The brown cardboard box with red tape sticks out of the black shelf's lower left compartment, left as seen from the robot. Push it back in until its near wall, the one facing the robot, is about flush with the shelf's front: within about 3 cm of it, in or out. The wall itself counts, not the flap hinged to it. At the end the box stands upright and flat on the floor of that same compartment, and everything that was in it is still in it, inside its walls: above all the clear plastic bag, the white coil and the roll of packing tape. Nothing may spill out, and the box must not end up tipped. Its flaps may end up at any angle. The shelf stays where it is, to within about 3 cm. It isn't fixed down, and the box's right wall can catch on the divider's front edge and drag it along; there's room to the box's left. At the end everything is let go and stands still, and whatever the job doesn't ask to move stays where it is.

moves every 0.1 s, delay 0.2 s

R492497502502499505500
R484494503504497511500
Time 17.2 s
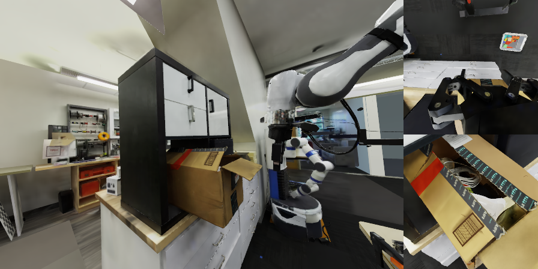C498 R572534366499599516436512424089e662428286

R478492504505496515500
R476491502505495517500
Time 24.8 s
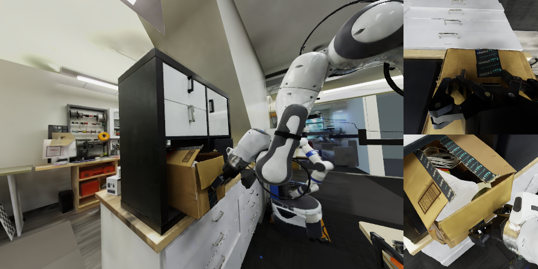C498 R510563400449576540440501420089e605444326

R462480519501498504500
R463480520501498504500
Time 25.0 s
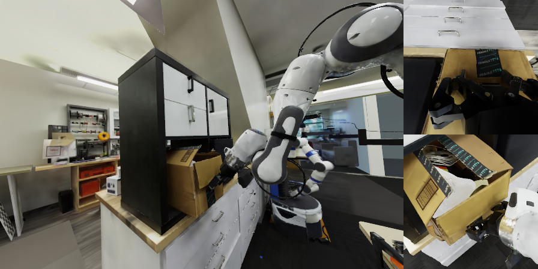C498 R508563401449576540440501420089e604445327

R463479521502498504500
R464479521502498504500
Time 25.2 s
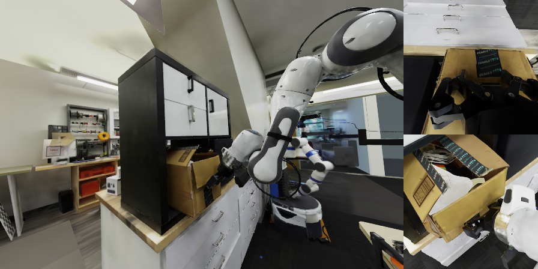C498 R505563403449576540440501420089e603447328

R463479521502498504500
R463479520502498504500
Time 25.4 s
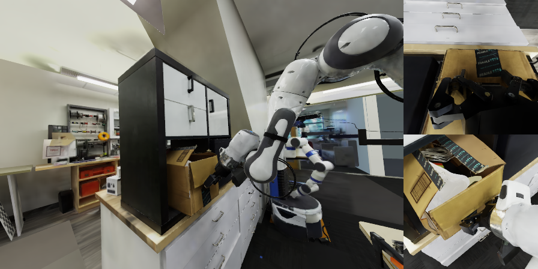C498 R503563405449576540440501420089e602448330

R463479521502498505500
R463479521502498504500
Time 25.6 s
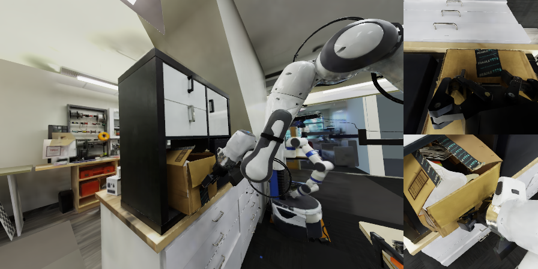C498 R500563406449576540440501420089e601449331

R464479522502498504500
R464478522502498504500
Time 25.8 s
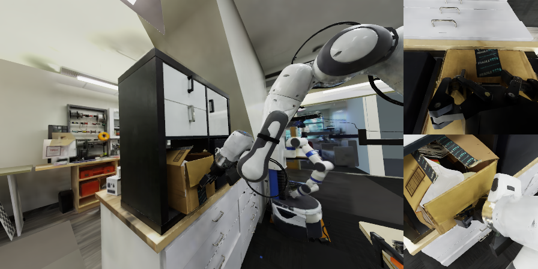C498 R497563409449576539440500420089e600451333

R464477522503498504500
R464477522503497504500
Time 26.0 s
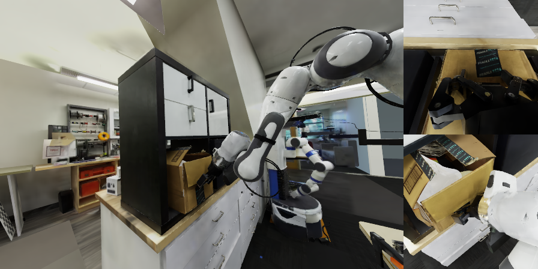C498 R494564410449576539439500420089e599453334

R464477523503498504500
R467478522503498504500
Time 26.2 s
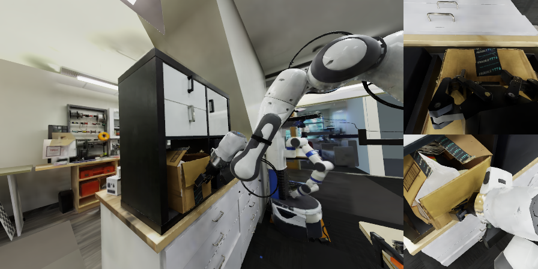C498 R492563412449576539439500420089e599454335

R469480521503498504500
R477485515503498503500
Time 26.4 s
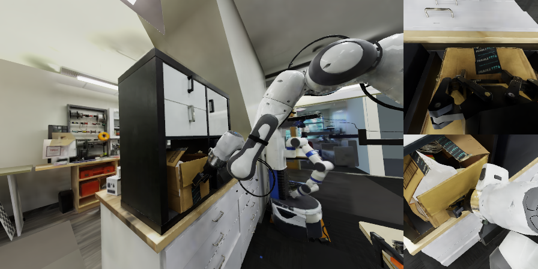C498 R489563413448576539439500420089e598456337

R483486511503498503500
R489489507502498503500
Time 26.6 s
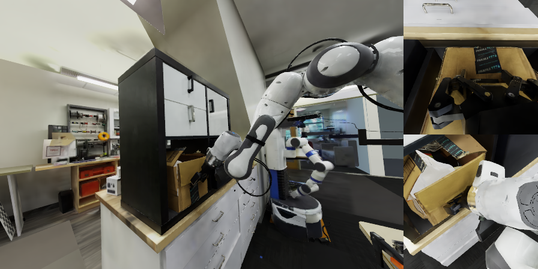C498 R487562415448576539440500420089e597457338

R492491505502498503500
R493493504502498503500
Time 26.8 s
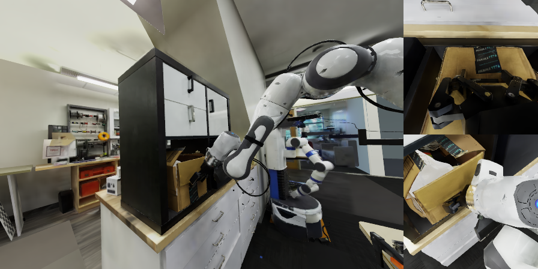C498 R486562416448576540440500420089e597458338

R495495503502498503500
R496496502502498503500
R496496502502498503500
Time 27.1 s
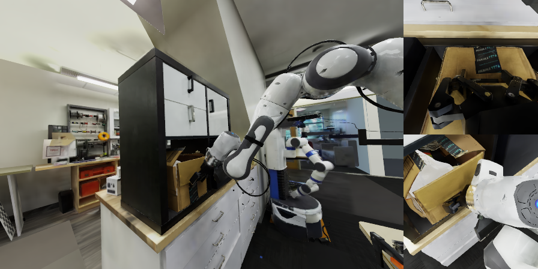C498 R486562416448575540440500420089e597458338

R496496502502498502500
R496496502502498502500
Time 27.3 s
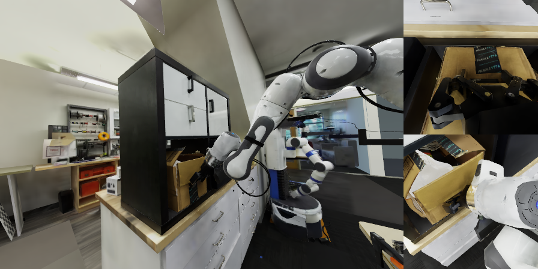C498 R486562416447575540440500420089e597458338

R496496502
R496496502
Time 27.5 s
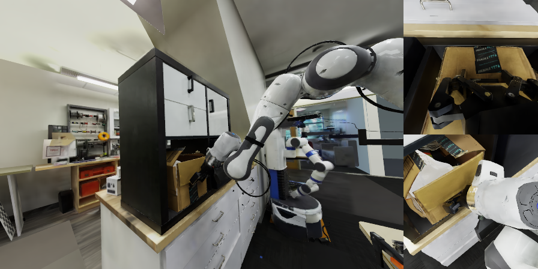C498 R486562416447575540440500420089e597458338

R496496502
R496496502
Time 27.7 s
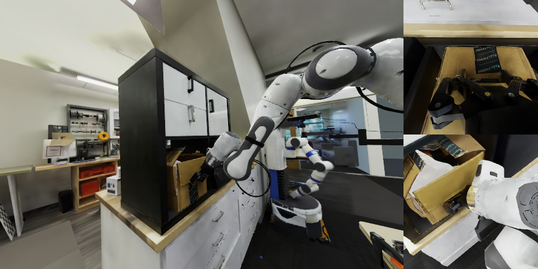C498 R486562416447575540440499420089e597458338

R496496502
R496496502
R496496502
R496496502
R496496502
R496496502
R500501499
R505506495
R517508487
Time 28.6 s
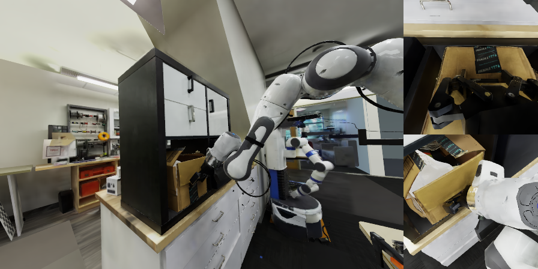C498 R486562416446574540440499420089e597458338

R529509478
R529505478
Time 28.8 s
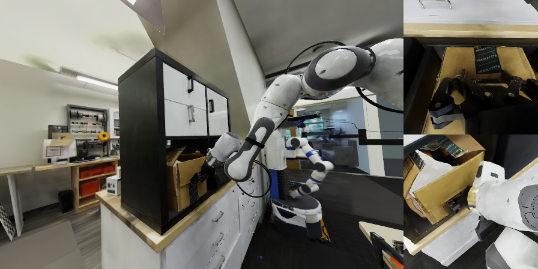C498 R487563415446574540440500420089e597458338

R535498472
R540490469
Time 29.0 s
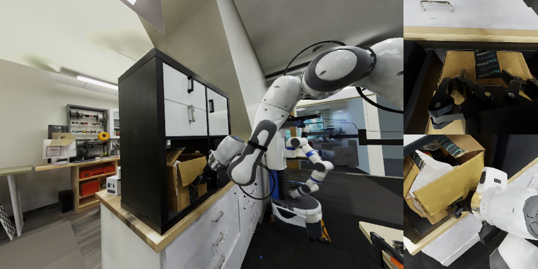C498 R489566414445573541441501419089e596458337

R543485466
R538486470497501499500
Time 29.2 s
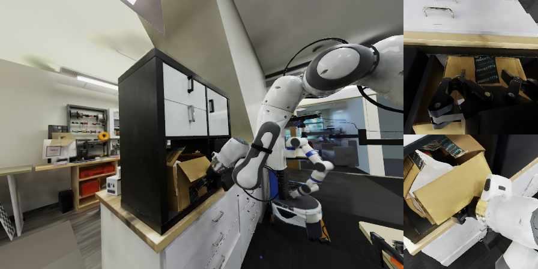C498 R493567411444572541442502418089e596457335

R545475464497502499500
R551465460497502500500
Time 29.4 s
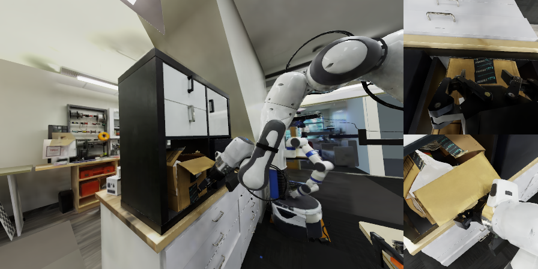C498 R497566408444572541442502418089e597454333

R543468466497502500500
R534476472497502500500
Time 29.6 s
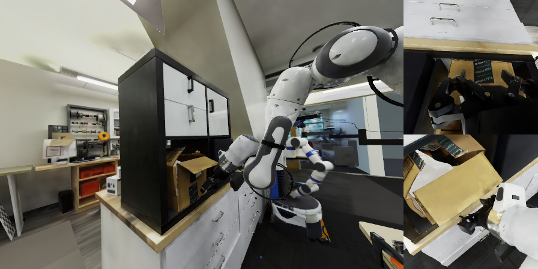C498 R501564405445572541442502418089e599451330

R523486480497501500500
R515494487497501499500
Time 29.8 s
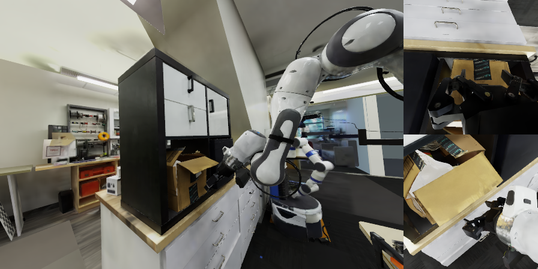C498 R507559401444572541442502419089e604445326

R511499490
R508499492
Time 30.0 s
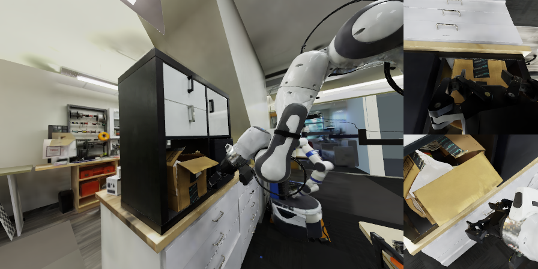C498 R509557399444572541442501419089e606443325

R507498492
R505496494
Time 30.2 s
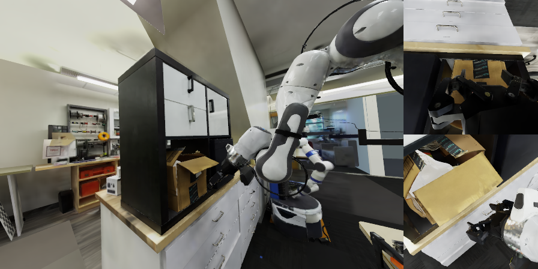C498 R509558399445573541442501419089e606443325

R504496495
R501497496
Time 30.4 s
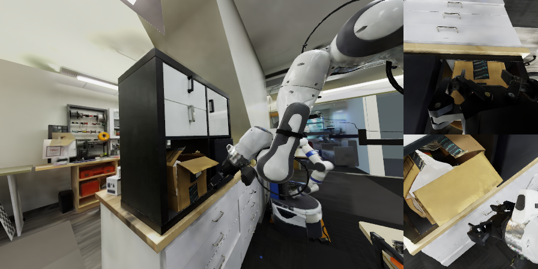C498 R510558398445573541441501419089e607443324

R500499497
R498501499
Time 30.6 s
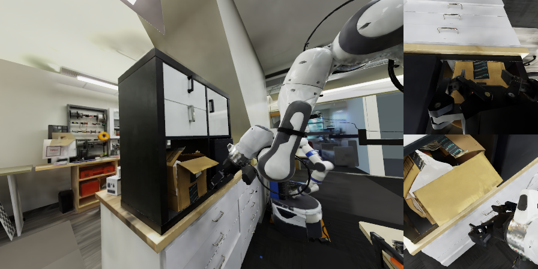C498 R511557398445573540441501419089e608442324

R498502500
R498503501
